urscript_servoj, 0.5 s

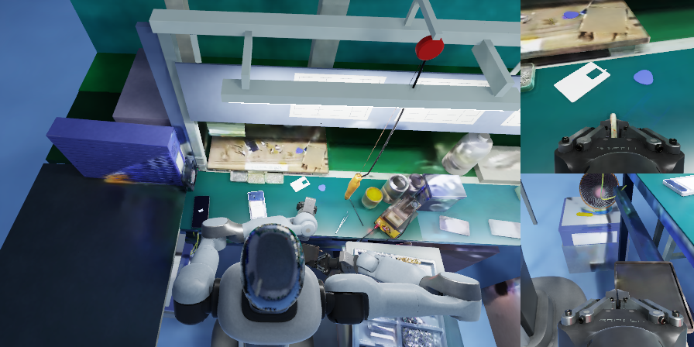R joints -46 7 -41 108 30 16 -23, 230 -189 -38, 16 75 -65, 98 -21 0, 2. L joints 11 -91 55 -80 -89 15 -71, 521 -206 11, 69 -17 -70, -25 -97 -1, 9. Camera -145 28 1368, 52 0 -86, 1 -100 1
servoj([-0.8076, 0.1230, -0.7182, 1.8885, 0.5207, 0.2814, -0.3971]) # right
rq_move(250) # right
servoj([0.1917, -1.5926, 0.9624, -1.4047, -1.5528, 0.2620, -1.2478]) # left
rq_move(233) # left

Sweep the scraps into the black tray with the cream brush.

rq_move(255) # right
servoj([0.1326, -1.5031, 0.9662, -1.4980, -1.5825, 0.3666, -1.1179]) # left
rq_move(242) # left
